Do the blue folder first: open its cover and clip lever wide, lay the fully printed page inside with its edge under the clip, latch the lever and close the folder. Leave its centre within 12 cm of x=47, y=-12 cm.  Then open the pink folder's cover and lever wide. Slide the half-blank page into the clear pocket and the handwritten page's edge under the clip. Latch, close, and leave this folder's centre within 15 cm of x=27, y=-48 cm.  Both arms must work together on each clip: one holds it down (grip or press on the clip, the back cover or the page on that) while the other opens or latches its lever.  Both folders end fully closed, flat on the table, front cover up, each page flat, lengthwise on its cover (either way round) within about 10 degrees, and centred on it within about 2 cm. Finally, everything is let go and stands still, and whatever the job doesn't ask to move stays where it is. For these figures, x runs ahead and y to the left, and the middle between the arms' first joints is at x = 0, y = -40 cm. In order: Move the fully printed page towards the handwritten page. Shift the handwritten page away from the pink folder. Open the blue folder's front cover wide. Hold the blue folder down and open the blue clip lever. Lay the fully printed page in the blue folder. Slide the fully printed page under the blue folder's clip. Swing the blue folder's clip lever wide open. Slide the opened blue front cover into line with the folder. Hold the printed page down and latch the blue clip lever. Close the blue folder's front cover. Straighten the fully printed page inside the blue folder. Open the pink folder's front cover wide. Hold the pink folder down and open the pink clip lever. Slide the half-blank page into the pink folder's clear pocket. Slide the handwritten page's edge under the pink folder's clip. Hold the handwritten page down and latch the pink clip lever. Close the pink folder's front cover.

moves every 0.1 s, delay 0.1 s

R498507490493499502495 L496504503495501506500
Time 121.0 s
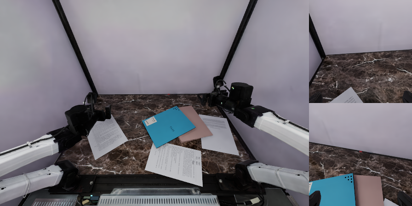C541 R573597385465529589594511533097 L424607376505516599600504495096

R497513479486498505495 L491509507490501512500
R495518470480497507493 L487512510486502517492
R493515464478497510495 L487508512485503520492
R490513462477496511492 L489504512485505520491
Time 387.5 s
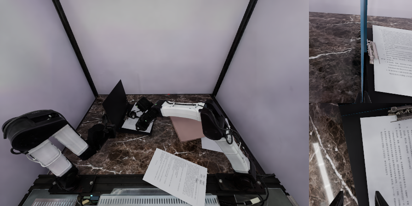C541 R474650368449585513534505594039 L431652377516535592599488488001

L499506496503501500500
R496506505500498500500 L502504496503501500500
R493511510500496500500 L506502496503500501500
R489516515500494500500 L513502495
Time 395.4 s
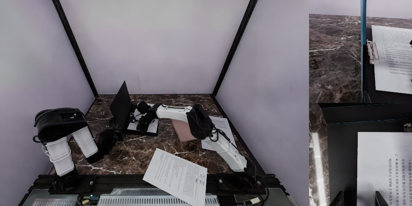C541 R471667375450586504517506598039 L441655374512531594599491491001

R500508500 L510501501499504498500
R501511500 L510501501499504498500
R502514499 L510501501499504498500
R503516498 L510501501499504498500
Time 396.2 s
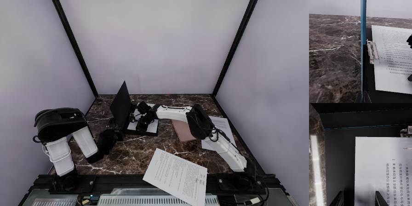C541 R469667376448585505517504598039 L441655374512531594599491491001

L510501501499504498500
L510500501499504498500
R500500500500500500461 L510501501499504498500
R500500500500500500461 L510501501499504498500
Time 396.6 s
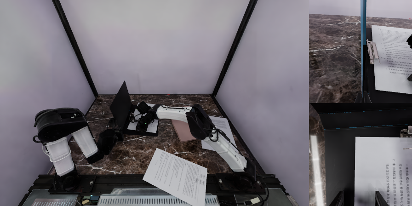C541 R469667376447585506517504598030 L441655374512531594599491491001

R501502499500500499479 L510501501499504498500
R501502499500500499493 L510501501499504498500
R501502499500500499493 L510501501499504498500
R502501500500500499493 L510501501499504498500
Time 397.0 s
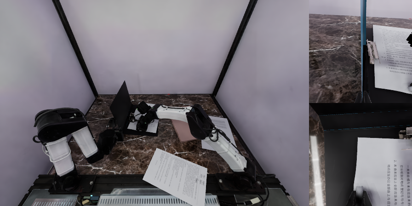C541 R469667376447585506517504598008 L441655374512531594599491491001

R502501500 L510501501499504498500
R502501500 L510501501499504498500
L510501501499504498500
L510501501499504498500
L510501501499504498500
L510501501499504498500
L510501501499504498500
L510501501499504498500
L510501501499504498500
L510501501499504498500
L510500501499504498500
L510501501499504498500
R500500497 L510501501499504498500
R500499494500498500493 L510501501499504498500
R501499494 L510501501499504498500
R501498492 L510501501499504498500
R501498489500497500493 L510501501499504498500
R502498489500497500493 L510501501499504498500
R502497486499496500493 L510501501499504498500
R502497483499495500493 L510501501499504498500
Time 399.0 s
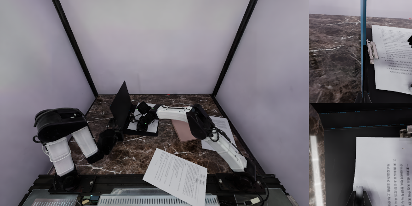C541 R470667376447585506517504598008 L441655374512531594599491491001

R502497483499495499493 L510501501499504498500
R502498480499494499493 L510501501499504498500
R502498478498494499493 L510501501499504498500
R502498477498494499493 L510501501499504498500
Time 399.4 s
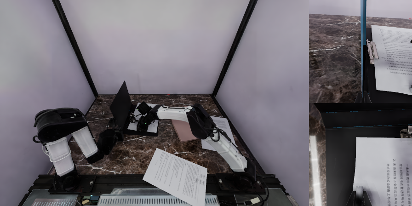C541 R470667376446584506516503599008 L441655374512531594599491491001

R501498476497494498493 L510501501499504498500
R501498474497493498493 L510501501499504498500
R501498475497493499493 L510501501499504498500
R501498475497494499493 L510500501499504498500
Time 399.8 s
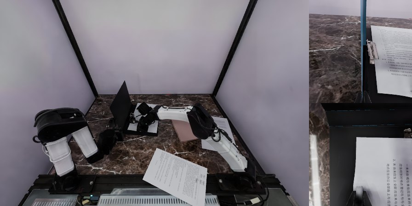C541 R470667375447584506515502599008 L441655374512531594599491491001

R501498477497494499493 L510500501499504498500
R500498479497495499493 L510501501499504498500
R500498480497495499493 L510501501499504498500
R500498481497495499493 L510501501499504498500
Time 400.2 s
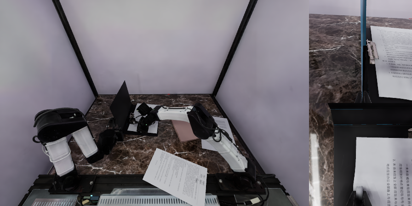C541 R470667374447584506514502599008 L441655374512531594599491491001

R500498482497496499493 L510501501499504498500
R500498486497497499493 L510501501499504498500
R500498492498498500493 L510501501499504498500
R501498498 L510501501499504498500
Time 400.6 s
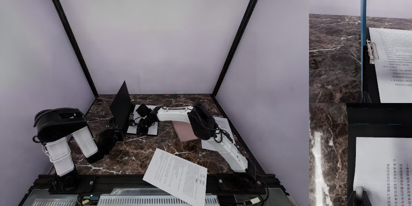C541 R470667369448585502510504599008 L441655374512531594599491491001

R501498501 L510501501499504498500
R501498503 L510501501499504498500
R500497504 L510501501499504498500
R500497505 L510501501499504498500
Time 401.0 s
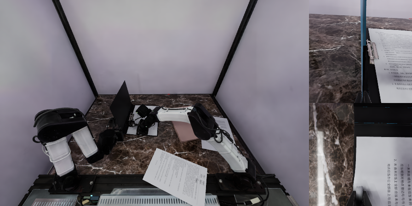C541 R470667368448585500509505599008 L441655374512531594599491491001

R500497505 L510501501499504498500
R500497505 L510501501499504498500
R500497505 L510501501499504498500
R500497505 L510501501499504498500
R500497505 L510501501499504498500
R500497504 L510501501499504498500
R499498504 L510501501499504498500
R499498503 L510501501499504498500
R499498503 L510501501499504498500
R499498503 L510500501499504497500
R499498503 L510501501499504498500
R499498502 L510501501499504498500
R497498503 L510501501499504498500
R496498504 L510500501499504498500
R496497504501501500515 L510501501499504498500
R496497504501500500515 L510501501499504498500
R496498504501500501513 L510501501499504498500
R496499504 L510500501499504498500
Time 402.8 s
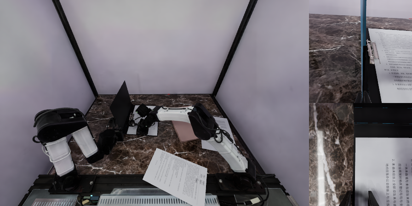C541 R470666368448586500509505599021 L441655374512531594599491491001

R496501503 L510501501499504498500
R496501502 L510501501499504498500
R496495502 L510501501499504498500
R498489502 L510501501499504498500
R504482501 L510501501499504498500
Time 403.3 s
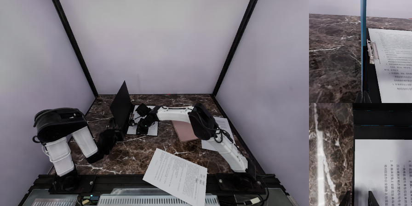C541 R470665368448585501509505599021 L441655374512531594599491491001

R510478500 L510501501499504498500
R515472498 L510501501499504498500
R518464499 L510501501499504498500
R515470500 L510501501499504498500
